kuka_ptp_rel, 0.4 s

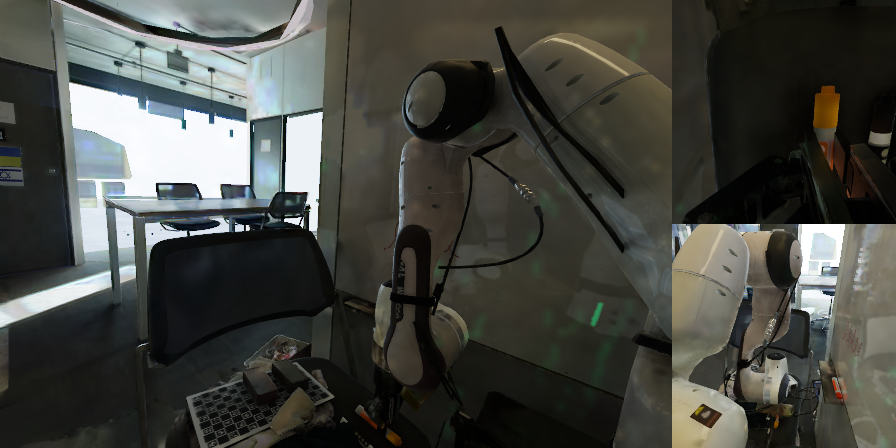R joints -11 41 -5 -148 -16 190 3, 371 -87 -5, 0 0 -100, 4 100 0, 17. Camera 105 390 535, 68 -72 -16, -72 -69 6

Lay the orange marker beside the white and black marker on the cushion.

PTP_REL {A1 0.03, A2 0.04, A3 0.39, A4 -0.13, A5 1.85, A6 0.22, A7 -1.45}
GRIP(0.2)
